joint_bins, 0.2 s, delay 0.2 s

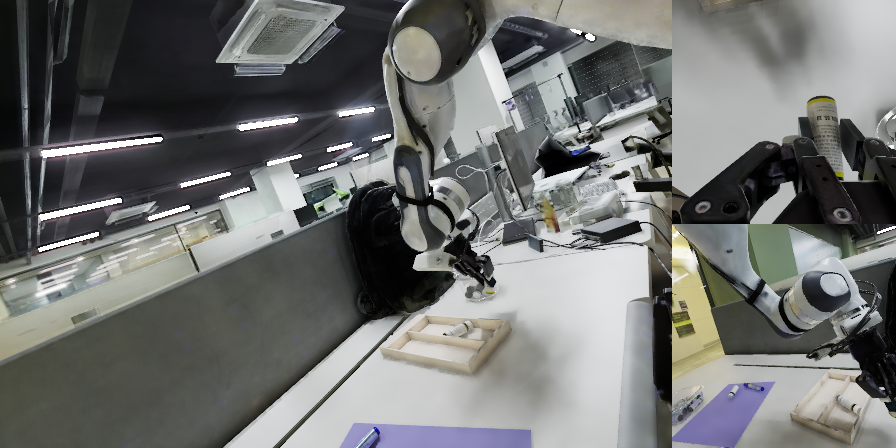R joints 6 43 -34 -111 0 145 91, 518 -344 91, -18 -35 -92, 91 -41 -2, 23. Camera 128 487 425, 70 -71 -5, -67 -64 -39

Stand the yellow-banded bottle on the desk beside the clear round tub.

136 148 118 132 122 126 143 1
